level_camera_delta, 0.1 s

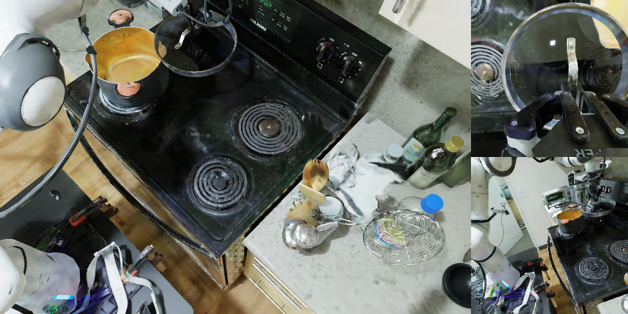R -105 687 732, 0 100 1, -66 -1 75, 14. Camera 936, 0 89 45, 100 -1 0

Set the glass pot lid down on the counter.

R534536502499500500486
